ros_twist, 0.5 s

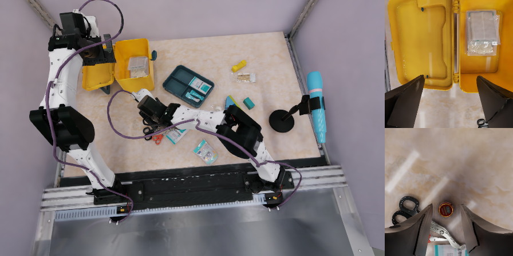R 312 146 33, 49 43 -76, 66 -75 0, 48. L 520 329 191, 62 2 -78, 4 -100 0, 84. Camera -36 -3 840, 34 -1 -94, -8 -100 -2

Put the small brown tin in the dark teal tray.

right_twist: {linear: {x: 0.000, y: 0.000, z: 0.000}, angular: {x: 0.01, y: 0.01, z: 0.00}}
right_gripper: {position: 0.047}
left_twist: {linear: {x: 0.000, y: 0.000, z: 0.000}, angular: {x: 0.00, y: 0.00, z: 0.00}}
left_gripper: {position: 0.084}
